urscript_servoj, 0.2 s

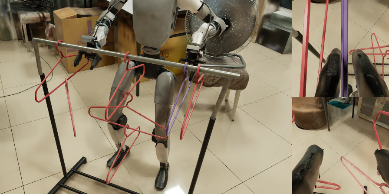R joints -10 -30 26 4 41 9 -12, 375 -152 824, 93 17 -33, 18 -98 -1, 65. L joints 19 55 12 -29 -68 44 22, 269 264 835, 77 5 -64, 7 -100 0, 15. Camera 1146 467 1317, -77 -33 -55, -42 91 5
servoj([-0.1779, -0.5314, 0.4513, 0.0742, 0.7088, 0.1594, -0.2138]) # right
rq_move(44) # right
servoj([0.3309, 0.9599, 0.2010, -0.5112, -1.1879, 0.7720, 0.3881]) # left
rq_move(208) # left

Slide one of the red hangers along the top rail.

servoj([-0.1422, -0.5096, 0.4665, -0.0404, 0.7631, 0.2084, -0.2495]) # right
rq_move(170) # right
servoj([0.5968, 0.9277, 0.3466, -0.6314, -1.1067, 0.6281, 0.2209]) # left
rq_move(210) # left
